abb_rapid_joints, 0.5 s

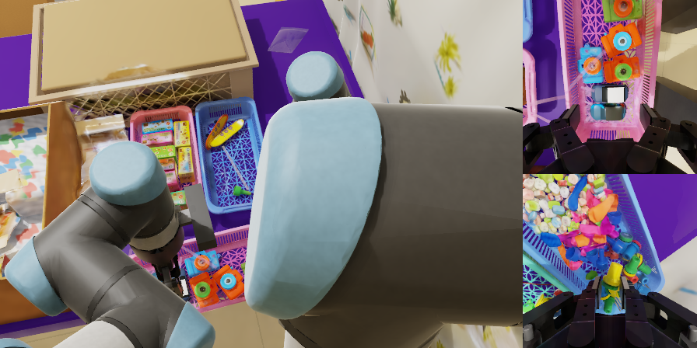R joints -189 -78 128 -156 -110 -75, 500 -225 85, 20 -37 -91, 85 -39 35, 21. L joints -223 -112 146 -124 -90 36, 286 117 97, 0 0 -100, -98 -18 0, 69. Camera -2 -3 806, 54 -5 -84, -10 -99 0
T_ROB_R: MoveAbsJ [-189.0,-77.7,128.4,-156.4,-109.6,-74.5], vmax, fine, tool0;
T_ROB_R: g_MoveTo 21.4;
T_ROB_L: MoveAbsJ [-222.9,-112.1,146.1,-124.0,-90.1,36.5], vmax, fine, tool0;
T_ROB_L: g_MoveTo 68.5;

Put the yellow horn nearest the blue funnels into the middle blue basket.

T_ROB_R: MoveAbsJ [-186.2,-78.0,125.8,-149.7,-107.0,-70.4], vmax, fine, tool0;
T_ROB_R: g_MoveTo 5.3;
